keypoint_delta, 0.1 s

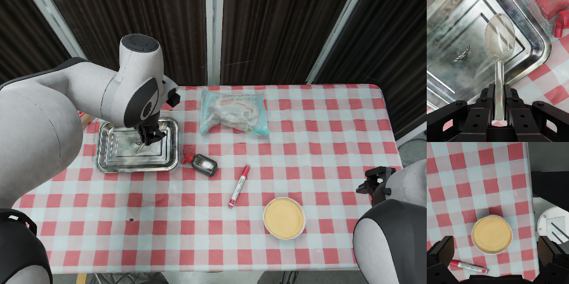R 293 585 84, -2 100 0, -15 -1 -99, 85. L -189 757 317, -16 97 -19, 77 0 -64, 8. Camera 882, 0 93 38, 100 0 0

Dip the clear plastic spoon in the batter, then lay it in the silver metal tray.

L467523502501504519514503510
